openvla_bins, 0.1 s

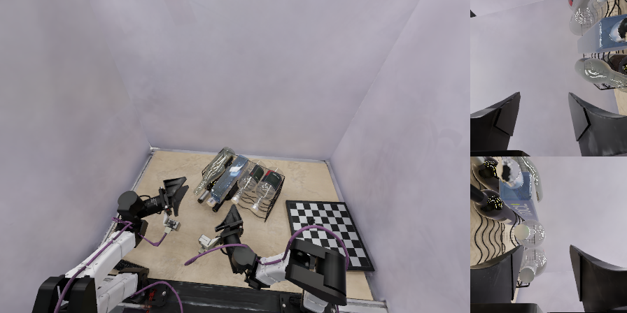R -11 219 729, -33 -72 61, 4 -66 -75, 71. L -193 110 713, 91 -30 28, -8 55 83, 72. Camera 873, 3 -70 -72

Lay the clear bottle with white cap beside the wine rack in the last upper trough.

128 128 127 128 128 128 210 128 128 128 128 128 128 210
